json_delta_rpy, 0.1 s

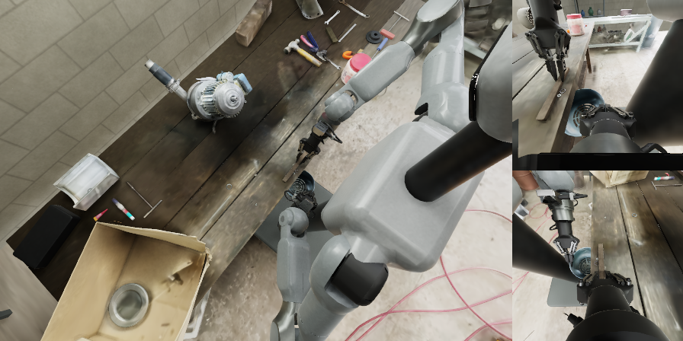R 248 -78 17, 0 49 -87, 100 0 1, 18. L 120 -32 -57, 0 -71 -70, -100 1 -1, 5. Camera 191 289 956, 18 -22 -96, -78 -63 0

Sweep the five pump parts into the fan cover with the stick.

{"right": {"position": {"x": -8.6, "y": -0.2, "z": 0.2}, "grip": 0.00}, "left": {"rotation": {"roll": 0.1, "pitch": -0.1, "yaw": -0.1}, "grip": 0.00}}
